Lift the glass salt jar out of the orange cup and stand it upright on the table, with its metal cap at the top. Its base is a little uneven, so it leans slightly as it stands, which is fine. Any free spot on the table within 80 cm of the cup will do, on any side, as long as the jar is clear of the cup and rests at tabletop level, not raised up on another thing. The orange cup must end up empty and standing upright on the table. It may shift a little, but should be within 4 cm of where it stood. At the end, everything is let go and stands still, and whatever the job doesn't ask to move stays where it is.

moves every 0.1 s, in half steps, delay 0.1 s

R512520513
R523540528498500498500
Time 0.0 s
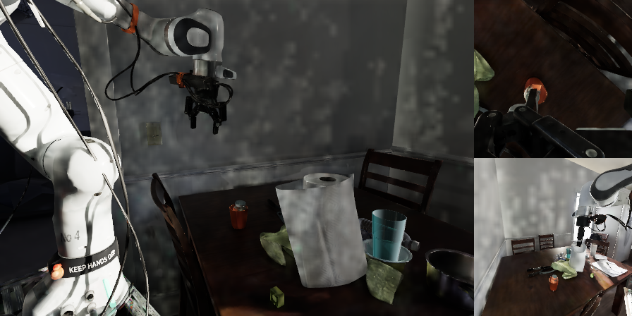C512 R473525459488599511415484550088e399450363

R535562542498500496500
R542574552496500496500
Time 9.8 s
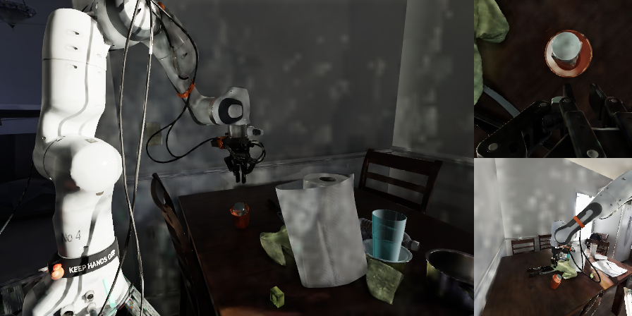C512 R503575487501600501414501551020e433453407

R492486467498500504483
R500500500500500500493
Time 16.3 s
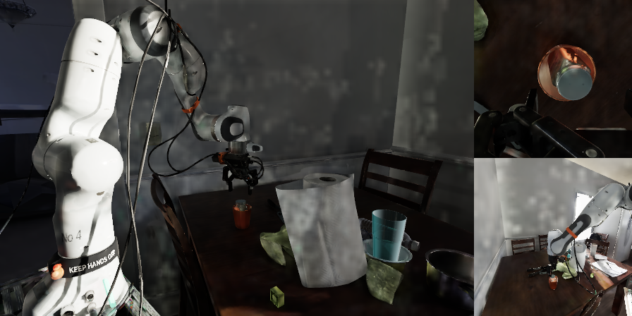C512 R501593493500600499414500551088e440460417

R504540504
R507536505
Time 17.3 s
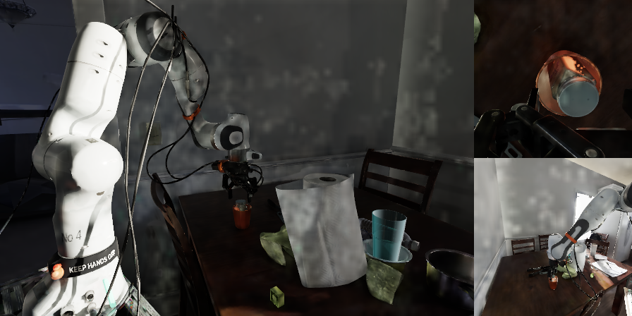C512 R501600492500600499414500551081e442462420

R507514507502498500460
R507514507502498500460
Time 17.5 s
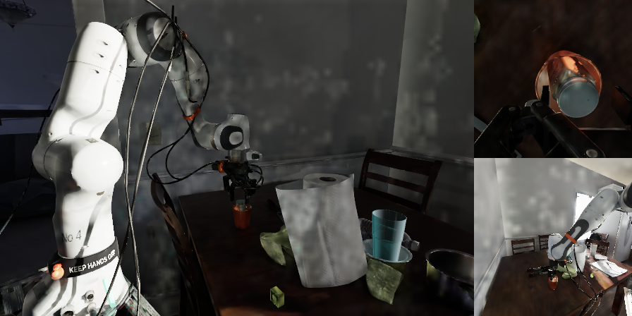C512 R501600492500600500414500551062e442462420

R507514507500500500460
R507510505500500500460
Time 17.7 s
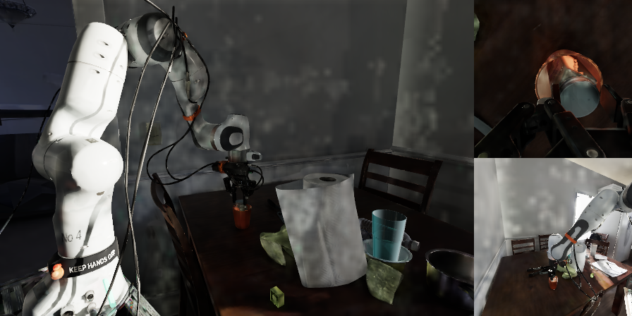C512 R501600492500600500414500551045e443462420

R505510506500500500460
R505510506500500500460
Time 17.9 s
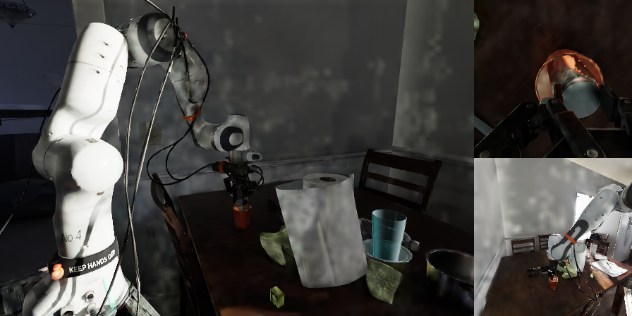C512 R501601492500600500414500551043e443462420

R505510506500500500460
R504510504
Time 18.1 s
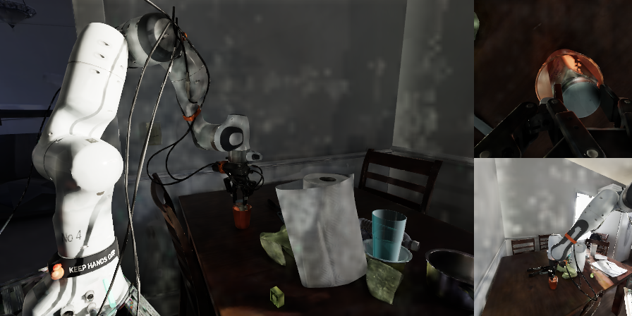C512 R501601492500600500414500551043e443462420

R504510504
R504510504
R504510504
R504510504
R504510504
R504510504
R504510504
R504510504
R504510504
R504510504
R504510504
R504510504500500500514
R504510504500500500513
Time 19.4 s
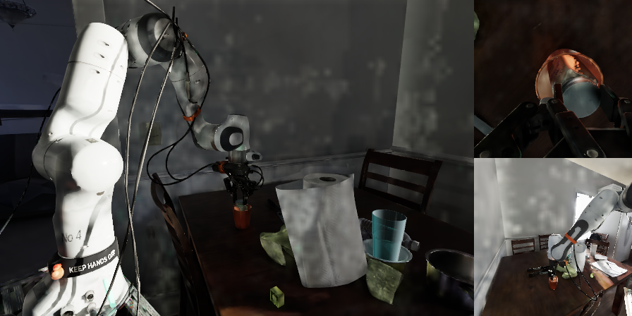C512 R501601493500600500414500551043e443462420

R504510504500500500513
R504508504500500500508
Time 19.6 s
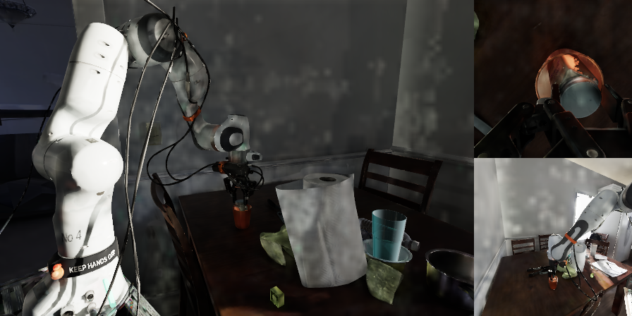C512 R501601493500600500414500551052e443463420

R504500504
R502492504
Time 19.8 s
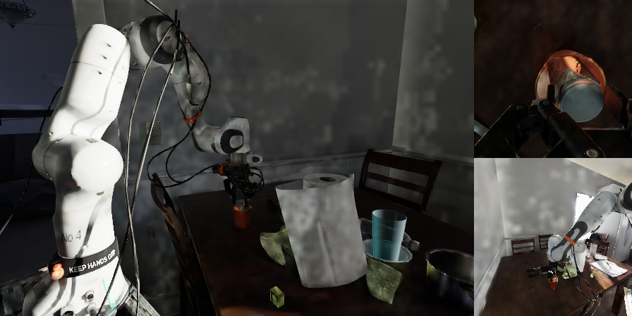C512 R501603493500600500414500551056e444463421

R500488502
R498490500
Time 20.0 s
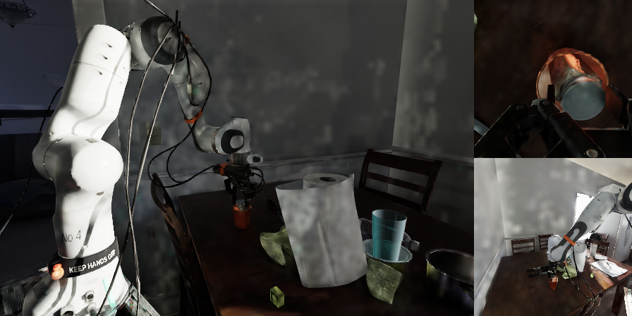C512 R502603493500600500414500551056e444464421

R496492498
R496494496
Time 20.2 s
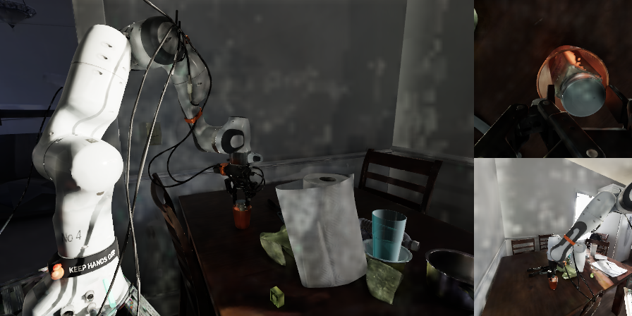C512 R502603494500600501414500551056e444464421

R493494495
R496498496
R496502496
R496504496
R498506496
R498506496
R498506496
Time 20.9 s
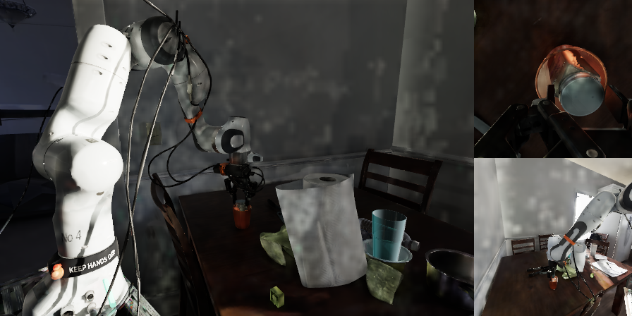C512 R502603494500600501414500551056e444464421

R498506496498500500460
R498506496498500500460
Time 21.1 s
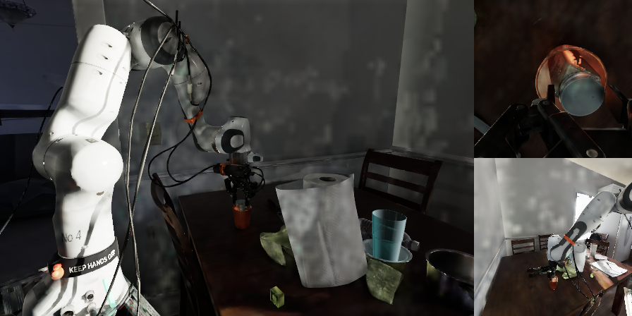C512 R502603494500600501414500551055e444464421

R498506496498500500460
R498506496498500500460
